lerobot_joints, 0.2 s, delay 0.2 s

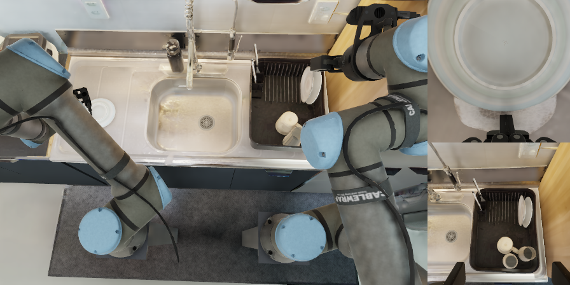R joints -73 -55 -112 -77 84 16, 380 -315 598, 46 1 -89, 0 -100 -1, 88. L joints -45 -138 -113 -16 96 -250, 471 569 13, -3 8 -100, -91 -42 0, 0. Camera -13 -42 1204, 31 2 -95, 3 -100 -1
{"right_j1.pos": -72.5, "right_j2.pos": -55.4, "right_j3.pos": -111.8, "right_j4.pos": -77.5, "right_j5.pos": 83.9, "right_j6.pos": 15.8, "right_grip.pos": 100, "left_j1.pos": -45.3, "left_j2.pos": -137.6, "left_j3.pos": -113.4, "left_j4.pos": -16.0, "left_j5.pos": 95.7, "left_j6.pos": -250.4, "left_grip.pos": 0}

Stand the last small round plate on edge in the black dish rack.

{"right_j1.pos": -72.5, "right_j2.pos": -55.4, "right_j3.pos": -111.8, "right_j4.pos": -77.5, "right_j5.pos": 83.9, "right_j6.pos": 15.8, "right_grip.pos": 100, "left_j1.pos": -46.3, "left_j2.pos": -137.7, "left_j3.pos": -113.3, "left_j4.pos": -16.1, "left_j5.pos": 95.7, "left_j6.pos": -250.4, "left_grip.pos": 0}
